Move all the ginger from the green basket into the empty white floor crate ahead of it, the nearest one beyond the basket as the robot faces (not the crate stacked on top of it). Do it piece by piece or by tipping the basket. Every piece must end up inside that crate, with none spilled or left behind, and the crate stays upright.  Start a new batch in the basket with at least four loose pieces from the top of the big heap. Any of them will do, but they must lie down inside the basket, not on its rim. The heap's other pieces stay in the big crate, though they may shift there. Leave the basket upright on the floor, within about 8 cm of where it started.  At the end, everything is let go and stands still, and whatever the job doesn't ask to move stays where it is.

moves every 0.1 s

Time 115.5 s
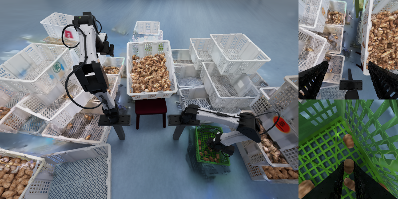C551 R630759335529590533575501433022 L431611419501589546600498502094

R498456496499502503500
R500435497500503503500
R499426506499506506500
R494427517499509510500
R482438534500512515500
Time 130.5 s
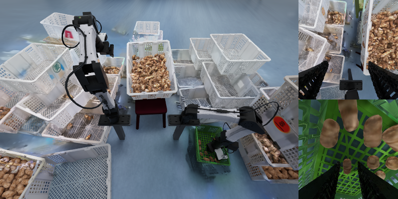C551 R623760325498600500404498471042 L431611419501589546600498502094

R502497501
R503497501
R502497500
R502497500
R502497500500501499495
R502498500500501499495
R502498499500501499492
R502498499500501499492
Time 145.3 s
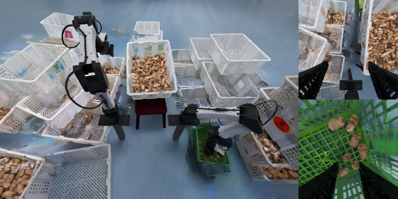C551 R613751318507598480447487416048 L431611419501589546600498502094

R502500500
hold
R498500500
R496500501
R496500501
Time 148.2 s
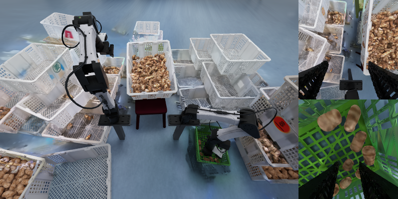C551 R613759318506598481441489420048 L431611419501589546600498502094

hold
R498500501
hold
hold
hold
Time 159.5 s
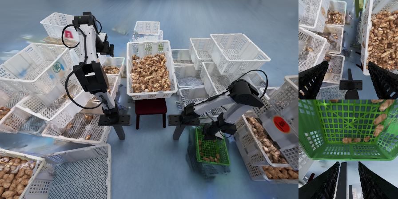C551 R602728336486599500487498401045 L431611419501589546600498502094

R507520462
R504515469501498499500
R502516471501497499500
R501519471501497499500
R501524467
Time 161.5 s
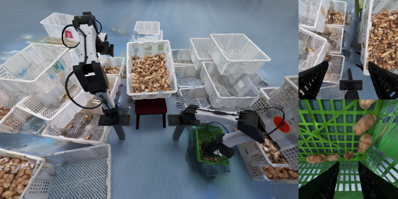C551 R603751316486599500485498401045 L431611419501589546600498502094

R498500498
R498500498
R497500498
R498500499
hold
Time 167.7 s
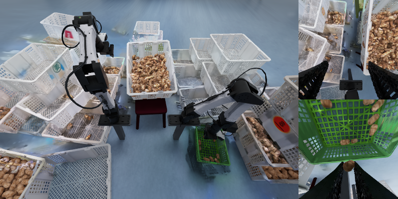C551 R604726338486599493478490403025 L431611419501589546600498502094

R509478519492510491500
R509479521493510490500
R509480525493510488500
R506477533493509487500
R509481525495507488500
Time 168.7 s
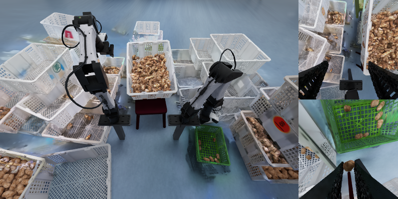C551 R600716363500598483466484407025 L431611419501589546600498502094

R510487532498510484500
R511485542499509482500
R515486534501508484500
R522489536502510482500
R524492540503511481500
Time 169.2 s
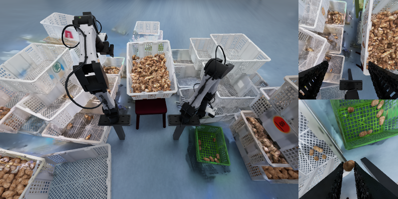C551 R599715374510597479458485410025 L431611419501589546600498502094

R523495549502509480500
R519497538502507484500
R522503533502509484500
R525508532502510484500
R529514541502509482500
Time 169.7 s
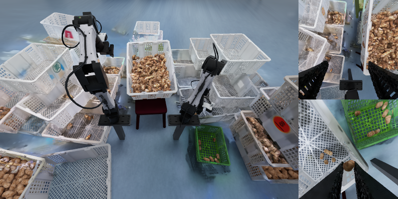C551 R601718384519595476451488414025 L431611419501589546600498502094

R526508538504506483500
R529511536505506482500
R531517533505507482500
R533526537504507482500
R529517533505504484500
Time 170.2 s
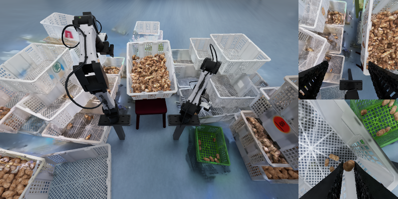C551 R606730393527592471444491418025 L431611419501589546600498502094

R528517530505504485500
R528521525504504485500
R528530525503504486500
R524522521504503488500
R522516519504503489500
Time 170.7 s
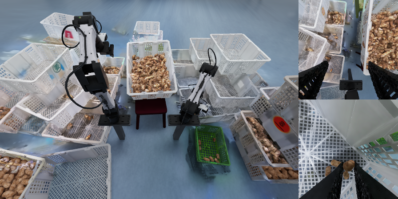C551 R610741396531589467439492421025 L431611419501589546600498502094

R522512518504502489500
R522514517504502490500
R520513513503501491500
R519508512503501492500
R519505513503501492500
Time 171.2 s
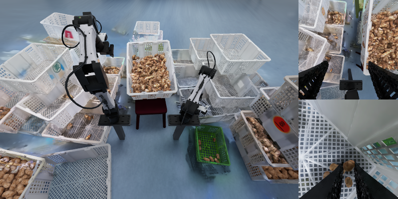C551 R611748397532588465437493422025 L431611419501589546600498502094

R519504514504501492500
R518504512503501492500
R517504510503501493500
R518504509503501493500
R518502510503501493500
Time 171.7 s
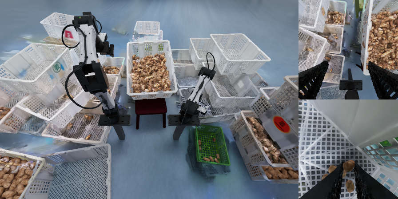C551 R612752397532588465437492423025 L431611419501589546600498502094

R518500510503501492500
R518498511504500492500
R517496511504500492500
R517496511504500493500
R516496510503500493500
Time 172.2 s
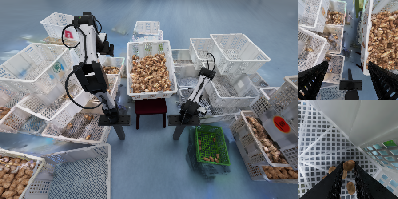C551 R612753397533588465436493423025 L431611419501589546600498502094

R516496510503500493500
R515496510503500494500
R511496508502500495500
R507497505502500497500
R503498503
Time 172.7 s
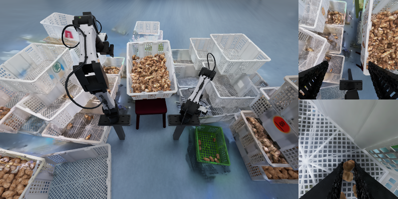C551 R616753399537587467436498423025 L431611419501589546600498502094

R501498502
hold
hold
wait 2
R498489503500500500514
R497480505500500500511
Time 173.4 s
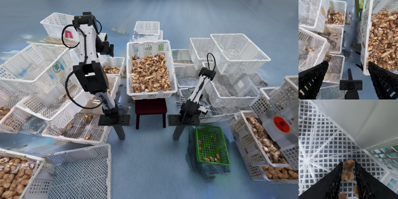C551 R616752400538587467436499423034 L431611419501589546600498502094

R492458504500500500506
R489438504500501500500
R484428495500502501500
R479429487500503502500
R473438468498504504500
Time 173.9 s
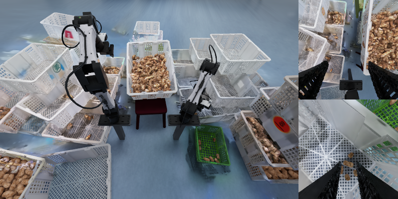C551 R616731401540587471434505425037 L431611419501589546600498502094

R470447454497505506500
R473461450497506507500
R478473452498506508500
R482481454498506508500
R484489467498504508500
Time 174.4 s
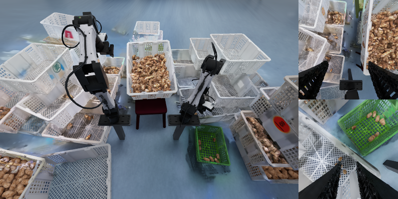C551 R609714383536587467428504431037 L431611419501589546600498502094

R487495468498502509500
R490499465499502511500
R490500456499503512500
R493500472501501509500
R498504478503499508500
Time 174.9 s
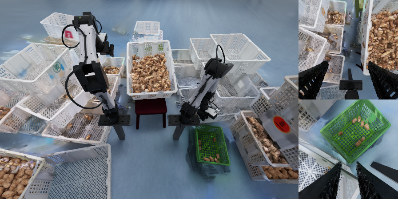C551 R607712366525588460422494438037 L431611419501589546600498502094

R502509477504498508500
R503512468504500509500
R502509478504499508500
R503512481504497507500
R503517479505496508500
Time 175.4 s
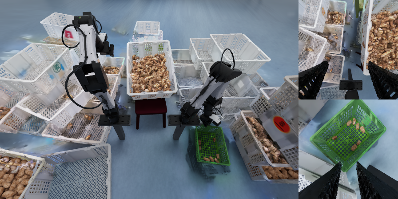C551 R609714355517590460419490442037 L431611419501589546600498502094

R503522470504498509500
R500518478504497508500
R502519481504495505500
R506520480505495503500
R505525472505497504500
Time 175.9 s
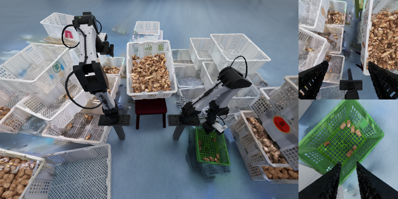C551 R610720342510591461418485445037 L431611419501589546600498502094

R503520480504497503500
R509520483504496500500
R515522482503495497500
R516527475503497496500
R515520481503497495500
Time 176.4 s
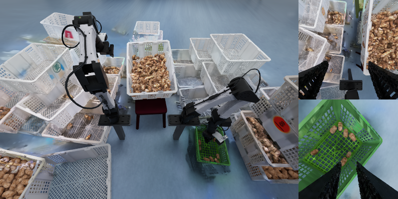C551 R608729328503592460416481450037 L431611419501589546600498502094

R520521483501496493500
R523525482500496491500
R521531478499497491500
R517523481499498492500
R519520486499497492500
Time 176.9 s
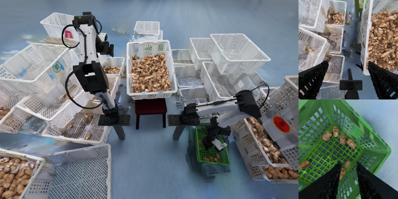C551 R610738320506591458414483451037 L431611419501589546600498502094

R521519491499496492500
R517522492500496494500
R511520493500497495500
R510515495500497496500
R511513498501497496500
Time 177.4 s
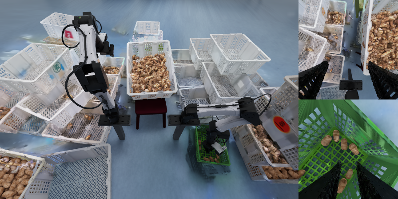C551 R613745316510590457414485451037 L431611419501589546600498502094

R510511499501497496500
R508512499501497497500
R506513500502497498500
R506513501502497498500
R507512501502497497500
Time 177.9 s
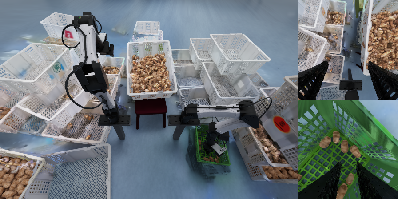C551 R613748315510589456414486450037 L431611419501589546600498502094

R506509503502497497500
R506507503502498497500
R506505504502498497500
R506505504502498498500
R506505504502498498500
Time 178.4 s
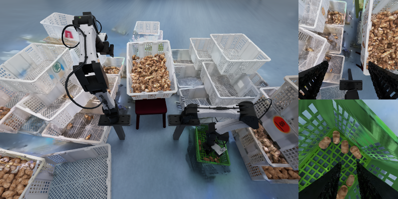C551 R614749315511589456414486450037 L431611419501589546600498502094

R505505504502498498500
R504504504502498498500
R503503504502498499500
R503501503
R502500502
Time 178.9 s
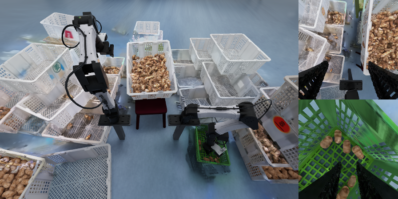C551 R615750315513590458415488449037 L431611419501589546600498502094

hold
hold
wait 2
R502506501
R504512503501501499500
R506516501
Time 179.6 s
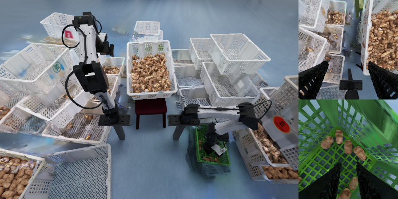C551 R616752315513590458415489449037 L431611419501589546600498502094

R506515501
R507512501
R506509500500501499500
R502507501
R495506503
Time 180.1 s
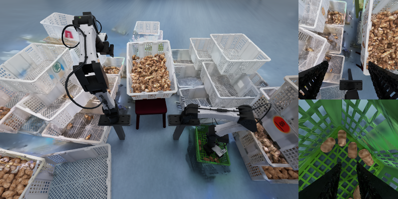C551 R618756315514590458415490449037 L431611419501589546600498502094

R492505503501501502500
R491504503501500502500
R492503503500500502500
R493503502
R495502501
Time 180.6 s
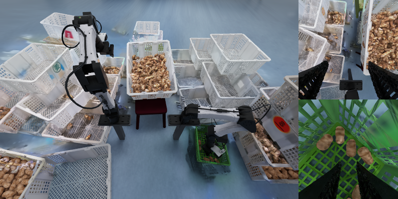C551 R617758315513590458415489449037 L431611419501589546600498502094

R497501501
R498500501
R498500501
R498500501
R498500501
R498500501
R498500500
R498500500
R498500500
R498500500
R498500500
R498500499
R498500499
R503500492
R507501487498500501500
R510501483
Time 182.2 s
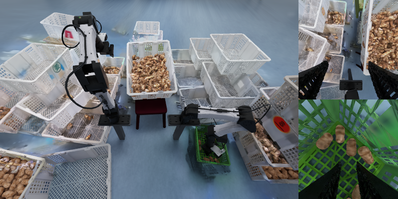C551 R617758315514590458415489448037 L431611419501589546600498502094

R508501484
R504501485
R501501487499499503500
R502502488499499503500
R503502488499499503500
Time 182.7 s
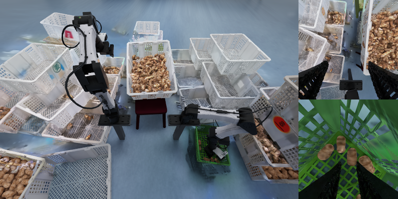C551 R620758311515589456415489449037 L431611419501589546600498502094

R503502488499499503500
R499502492500499503500
R496502495
R494502497501499503500
R494502498501500503500
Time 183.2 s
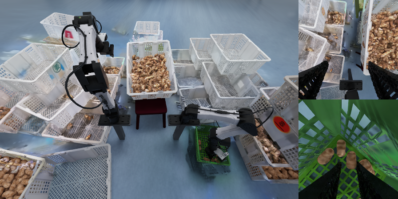C551 R621758309515588456415489449037 L431611419501589546600498502094

R495502498
R496502497
R496502497
R496502498
R495502499501499503500
R497501499
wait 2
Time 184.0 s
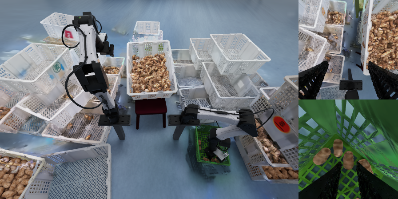C551 R620758308513589456415487449037 L431611419501589546600498502094

hold
R502500501
R503500500
R503500500
R503500500
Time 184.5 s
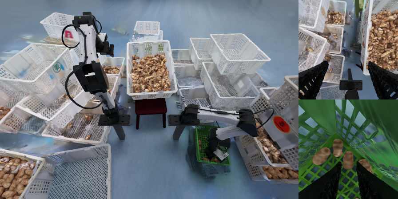C551 R620758308513589456415486448037 L431611419501589546600498502094

R502500501
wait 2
R501500501500500499495
R501500501500500499495
R501500501500500500492
R500500501500500500492
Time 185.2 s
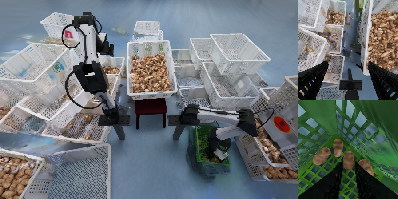C551 R620758308513589456415487448028 L431611419501589546600498502094

R500500501500500500492
R500500500500501500492
R500500500500501500492
R500500500500501500492
R500500500500501500495
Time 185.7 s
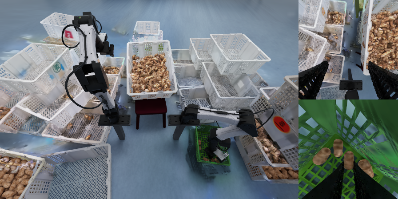C551 R620758308513589456415487448022 L431611419501589546600498502094

R500500499500501500506
hold
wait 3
R502489502
R503478504
R504456512501498501500
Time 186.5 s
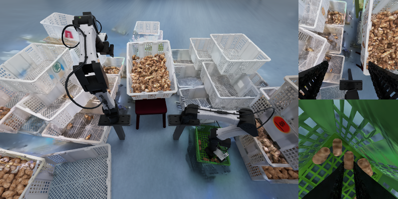C551 R619757309511590457415486449022 L431611419501589546600498502094

R509436518502495500500
R512427528503491500500
R510430535505489501500
R500440545508487505500
R489448553511485509500
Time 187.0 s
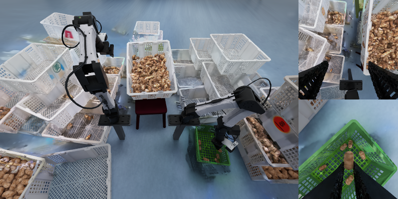C551 R625730320517591462422489438022 L431611419501589546600498502094

R480456560512484511500
R476460564513483511500
R472470559511485510500
R469478552510488510500
R469483545509490509500
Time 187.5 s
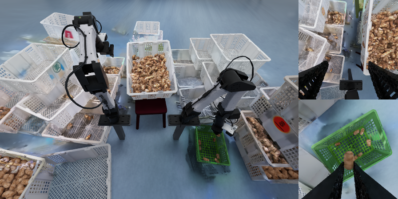C551 R622716340517595476437492423022 L431611419501589546600498502094

R474488532507493507500
R476489532506494505500
R475490534506494505500
R473488541506492504500
R478490531505494503500
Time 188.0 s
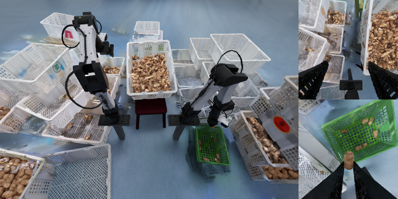C551 R615712355514598484446494416022 L431611419501589546600498502094

R477492530505495503500
R475494532505495504500
R471494539505493504500
R476494530505495503500
R477496529504496503500
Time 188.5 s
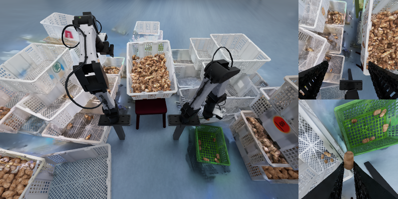C551 R609709369513599491456497410022 L431611419501589546600498502094

R476497530504495504500
R474498538504493504500
R480498530504495503500
R486499532504496503500
R490501536504496502500
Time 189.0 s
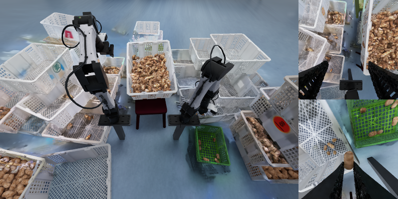C551 R602709380510599494463498407022 L431611419501589546600498502094

R489504545504493503500
R489504534503494503500
R492507532503495503500
R495509533503495503500
R496513542503493504500
